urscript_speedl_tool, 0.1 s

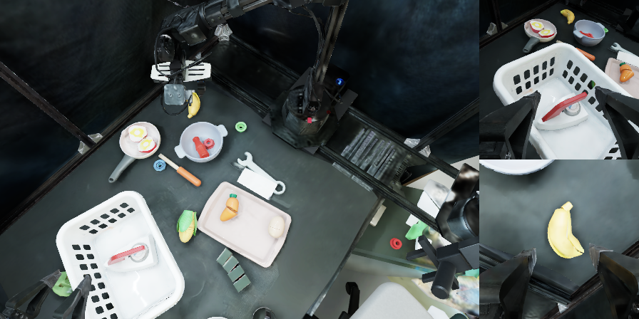R -144 623 472, 2 100 -1, -100 2 1, 56. L -304 517 -17, 22 37 90, 96 -23 -14, 59. Camera 707, 0 92 39, 100 0 0

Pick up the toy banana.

speedl(in_tool([0.007, 0.007, 0.054, 0.00, 0.00, 0.00]), a=5) # right
rq_move(21) # right
speedl(in_tool([0.000, 0.000, 0.000, 0.00, 0.00, 0.00]), a=5) # left
rq_move(0) # left
